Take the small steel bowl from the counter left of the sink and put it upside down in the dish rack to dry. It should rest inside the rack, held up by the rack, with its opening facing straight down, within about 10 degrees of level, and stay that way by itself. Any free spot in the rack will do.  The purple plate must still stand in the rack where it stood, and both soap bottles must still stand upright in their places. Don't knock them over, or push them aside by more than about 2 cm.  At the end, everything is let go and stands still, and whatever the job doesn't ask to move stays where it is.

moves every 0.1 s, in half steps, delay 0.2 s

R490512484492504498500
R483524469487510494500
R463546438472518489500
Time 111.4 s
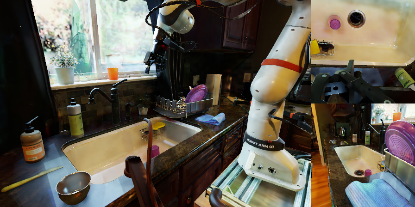C515 R496521456474596492439478424090e608441391

R446562413461526483500
R431574394452532480500
R420580388448534477500
R416582387445536476500
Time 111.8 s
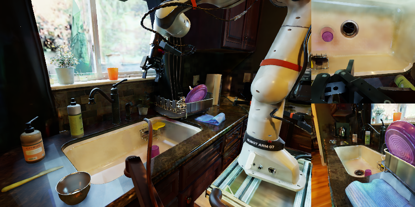C515 R491530445479596480430471435090e602441394

R414582387445538476500
R414580387443538474500
R413578386443538474500
R413578386443538474500
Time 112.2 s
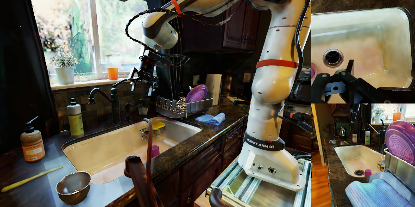C515 R481543427484589458417465457090e590442401

R411578385443538474500
R413578386443538474500
R411578385443538474500
R410578387443538474500
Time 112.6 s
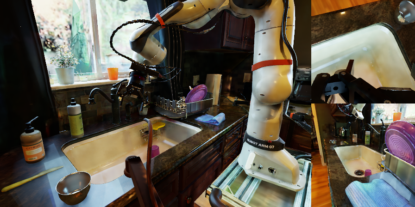C515 R470557410485577437407468483090e576448409

R407580389445538474500
R405582390445538474500
R403584389445538474500
R406580399449536475500
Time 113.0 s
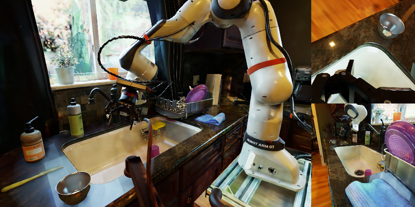C515 R461567394482561423403477505090e564455414

R410576406453534477500
R421562426462530482500
R432546443469526484500
R447526468481518488500
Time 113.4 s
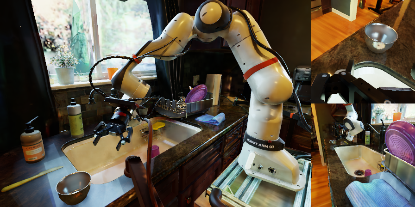C515 R450581376473540412404493526090e550467419

R460508487490512493500
R469496499496508494500
R475490500499506496500
R479490500499506496500
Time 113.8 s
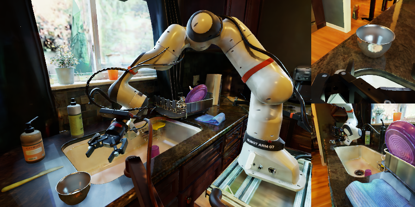C515 R447585372470534411405499532090e545473421

R484494499499506496500
R486496498
R492498498
R496500499
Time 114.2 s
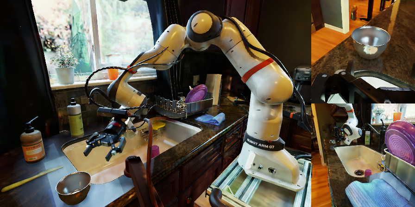C515 R444584372469534411406500533090e545474421

hold
hold
hold
hold
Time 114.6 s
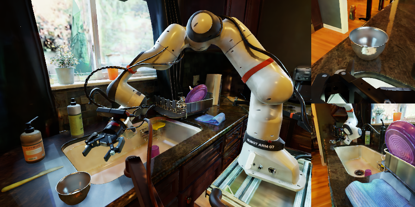C515 R444584372468534412406501534090e544475421

R501512484495498503500
R502526467490496505500
R501542444485494508500
R498554428480494510500
R495550436482494511500
R490540438484494512500
R485528441486494512500
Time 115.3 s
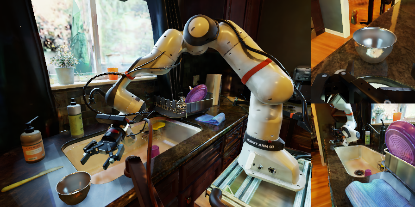C515 R445591363469528409406503533090e541479421

R480512439488496511500
R478504438491496510500
R481498454495498509500
R483498461498498508500
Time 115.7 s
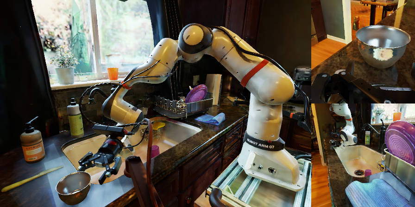C515 R443594354470523407405503531090e537486420

R483500467499500508500
R484502470500500506500
R488504473500500506500
R489506475500498506500
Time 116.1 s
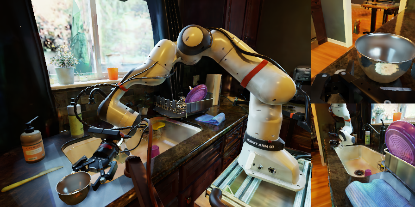C515 R441594348470522407405503531090e535487418

R490506480500500506500
R489506482500500506500
R489506482500500506500
R490504480500500506500
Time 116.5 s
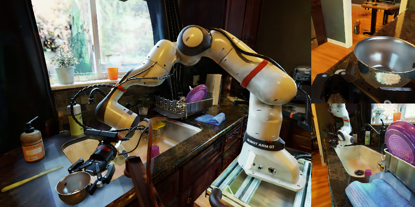C515 R440594344470521407405503531090e534488417

R492504485500500506500
R492504491500500506500
R495506496500500506500
R496506499500500506500
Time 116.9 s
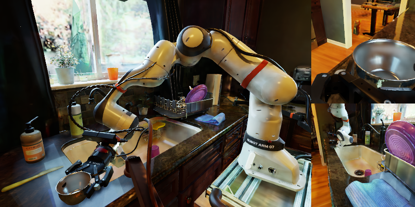C515 R439594342470521407405503531090e534489416

R496504499500500506500
R496504499500500506500
R496504499
hold
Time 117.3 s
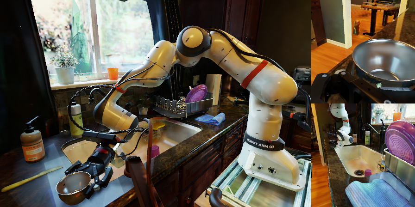C515 R439594342470521407405502531090e534489416

hold
hold
hold
hold
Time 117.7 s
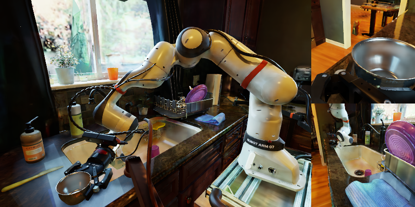C515 R438595342470520407405500531090e533490416

hold
R501498503501500498460
R501498503501500498460
R502498501501500498460
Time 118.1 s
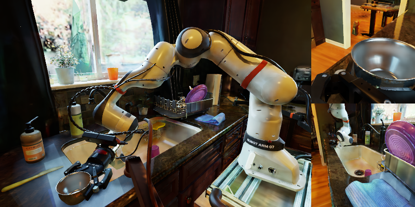C515 R438595342470520407405500531087e533490416

R502498501501500498460
R502498501501500498460
R502498501501500498460
hold
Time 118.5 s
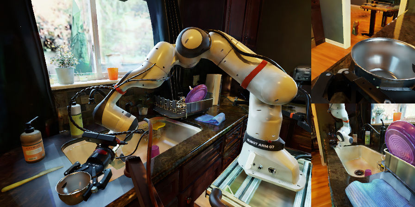C515 R438595342470520407405500531084e533489416

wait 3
R502476501503498505490
R502452501505496512490
R504424501511492533490
R508402502517488552490
R511414506525484579490
R514434509530482596490
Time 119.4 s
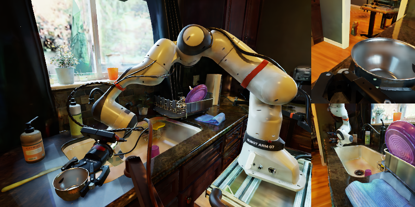C515 R436587341469520407405488529084e535486416

R516454509530480608490
R514466509531478613490
R510470507530478617490
R508470507529478619490
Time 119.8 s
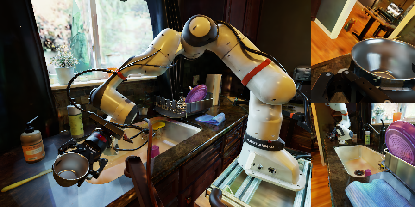C515 R436578342469519407421440514084e538480416

R507470504529480619490
R507472504529480619490
R507476504529482620490
R507480504529482620490
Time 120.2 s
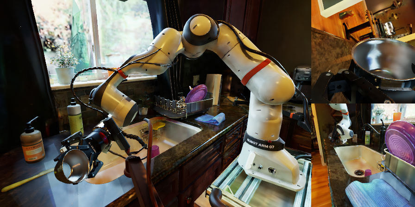C515 R435576343468517407467406494084e539480417

R506488506528482622490
R504494506528482622490
R503502505526484624490
R499508504524486623490
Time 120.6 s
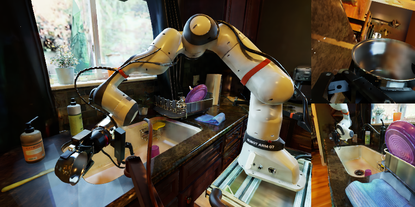C515 R435575344468515407526407476084e539480419

R497512503523486625490
R492514504521486624490
R488518505519488617490
R486520504517488610490
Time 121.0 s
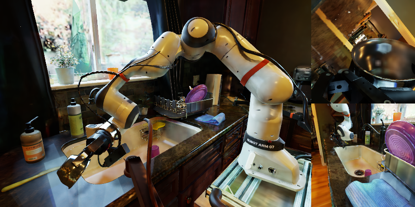C515 R436577344468511406575442467084e538483421

R489538503511490592490
R491556501505492577490
R496558501501492555490
R497554501498494539490
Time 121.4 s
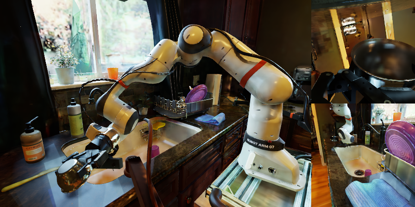C515 R435582345467506406593484467084e536490423

R499544504498494527490
R499534504498494520490
R501520504497492516490
R503510503498492514490
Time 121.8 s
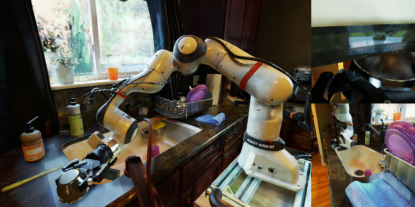C515 R434590344466503406594494466084e533497424

R505508504500492513490
R505508504500494513490
R508508502500494513514
R508508502499494510506
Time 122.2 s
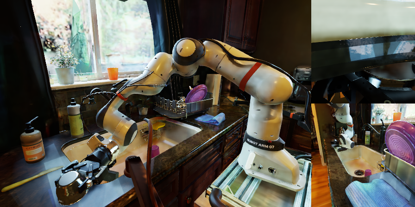C515 R434590345467502406594495467084e533499425

R506508502499494508506
R503506503498496506500
R502504501
hold
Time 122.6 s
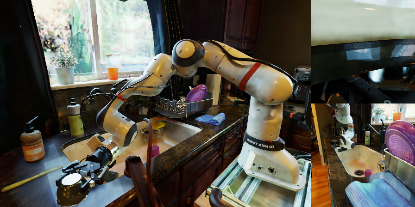C515 R434591345469500405595499469090e532500425

hold
hold
hold
hold
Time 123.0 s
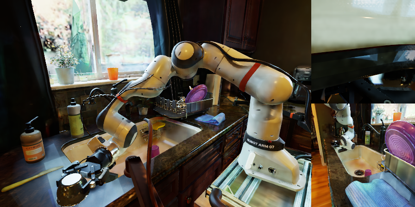C515 R434591345469499405595500469090e532500425

hold
R501480503509500497500
R503462505516500495500
R505444512533498489500
R510432514549498484500
R517446512567494480500
R522464509581494476500e556348415
R526482510590492474500
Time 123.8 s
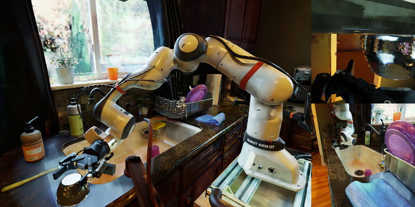C515 R432584346471515405596503472090e535490420

R527492513592494475500
R526498519591496477500
R522500522591498479500
R519502525590498480500
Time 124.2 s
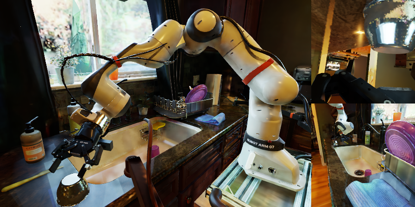C515 R434581346483558420598504482090e540475407

R515500526588500482500
R509498526583500484500
R501496523576502486500
R500498519560502490500
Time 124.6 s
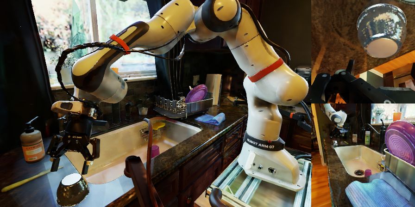C515 R436581348494589455599502490090e544468392

R498500518545504491500
R496502518525506493500
R495506517512508495500
R495510515505508497500
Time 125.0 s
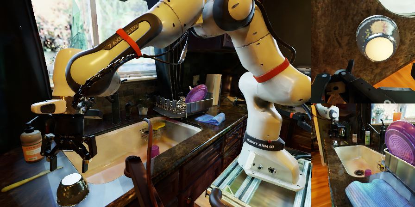C515 R437580348498598479600501493090e546467383

R496514511503508497500
R498512506501508496500
R497512501501506498500
R497508501
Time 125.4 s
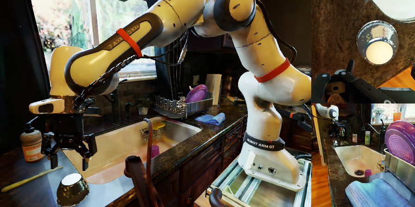C515 R437580350498598483600500492090e546467382

R497506501
hold
hold
hold
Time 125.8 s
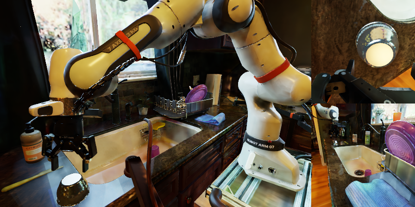C515 R437581350499599483600500491090e545468382

hold
R499514502
R499528502
R499546502
R497556503
R497562503
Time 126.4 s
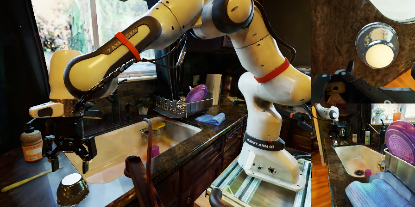C515 R437583350499599483600499490090e545469382

R497564503
R497556501
R497548501
R496530499
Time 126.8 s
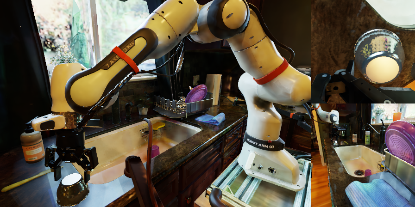C515 R437593351500599484599499489090e542473381

R497514497
R495504496
R495498496
R495498496495498503460
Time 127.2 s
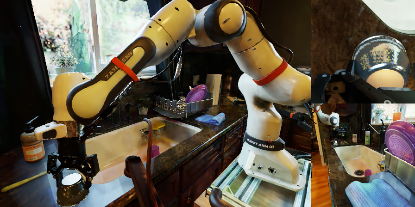C515 R437597352500599485599499489090e540475381

R497498497495498503460
R497500495495498503460
R501496496496498501460
R503496497496498501460
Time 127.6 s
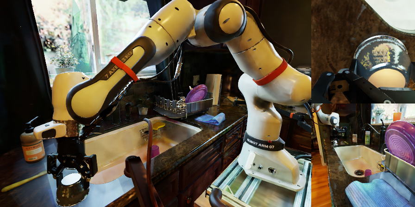C515 R436597352499599485599499489082e540475381

R503496497496498501460
R503496497
R504496495
R504496495
R504496495
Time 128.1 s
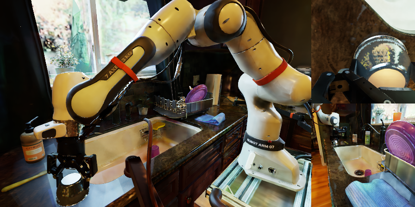C515 R436597352499599484599499489082e540475381

R504474495
R503450497
R510408507498504499490
R520370515498508499490
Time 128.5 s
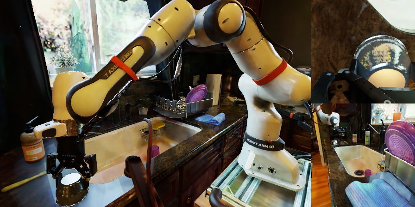C515 R436595351498599483599500490082e541473382

R551360556499530496490
R583364594500552494490
R614380629502570494490
R632394645501578492490
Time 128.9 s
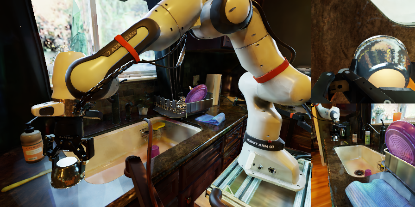C515 R435578356494598482598503481082e549465384

R640400647500582494490
R640404646499584496490
R637408644501586498490
R634412646503586499490
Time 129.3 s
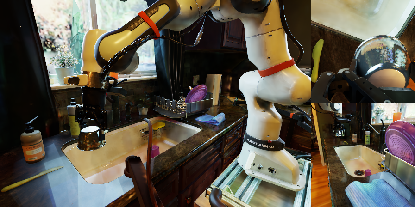C515 R448564376491598484587500450082e563453390

R632418647503588499490
R629422648502588501490
R628428652502590501490
R627434654503590499490
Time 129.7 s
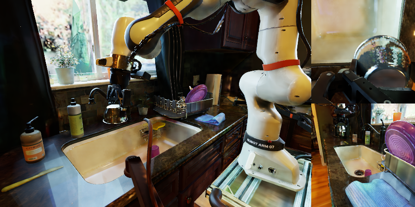C515 R465549401485598490554499416082e586443397

R627442656501592496490
R624448657501592496490
R621456660501594496490
R618460662501594496490
